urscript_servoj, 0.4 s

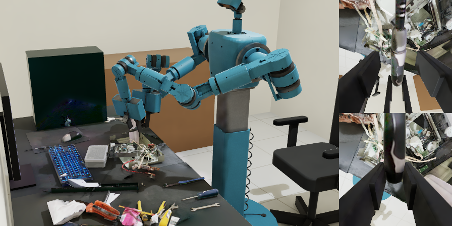R joints 160 -109 29 75 54 -111 -136, 452 -15 165, 11 9 -99, 58 -82 -1, 20. L joints -152 -113 136 -47 -52 105 -91, 511 26 173, -26 -19 -95, 58 -81 0, 45. Camera 939 1681 863, -32 -88 -34, -94 34 0
servoj([2.7998, -1.9075, 0.5132, 1.3022, 0.9347, -1.9403, -2.3784]) # right
rq_move(184) # right
servoj([-2.6613, -1.9727, 2.3757, -0.8198, -0.9002, 1.8328, -1.5954]) # left
rq_move(94) # left

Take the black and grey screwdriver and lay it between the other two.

servoj([2.8014, -1.9053, 0.5132, 1.3051, 0.9313, -1.9430, -2.3760]) # right
rq_move(255) # right
servoj([-2.6589, -1.9572, 2.4186, -0.8265, -0.9402, 1.8098, -1.6074]) # left
rq_move(255) # left
